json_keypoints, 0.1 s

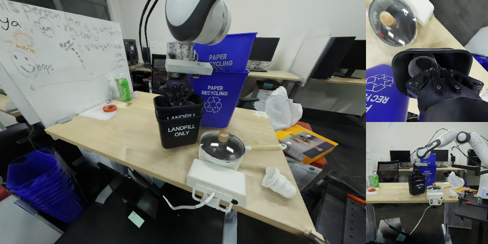R 691 190 183, 2 9 -100, 39 92 9, 9. Camera 331 448 396, 65 -54 -53, -63 -78 2
{"arm": {"points": [688.6, 178.6, 302.7, 685.4, 176.4, 181.9, 696.8, 203.4, 184.7]}}

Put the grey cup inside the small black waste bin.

{"arm": {"points": [693.6, 178.7, 272.8, 694.8, 183.1, 152.4, 702.4, 201.6, 154.9]}}
